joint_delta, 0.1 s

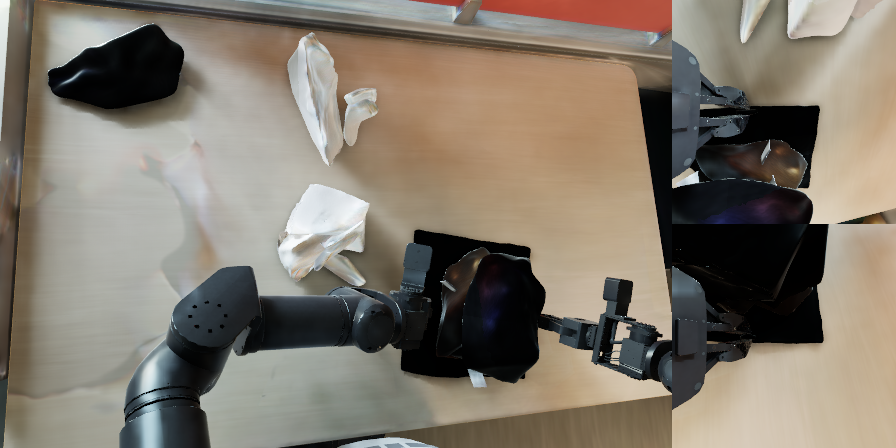R joints 57 -65 -33 -104 -86 50 -2, 221 -492 19, 23 16 -96, -14 -97 -20, 9. L joints 123 170 77 -92 128 4 49, 275 -197 17, 12 -44 -89, -25 -88 40, 9. Camera 306 194 919, 15 -24 -96, -4 -97 24

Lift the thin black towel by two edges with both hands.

R517513454478491530492491 L490496512480513505512491
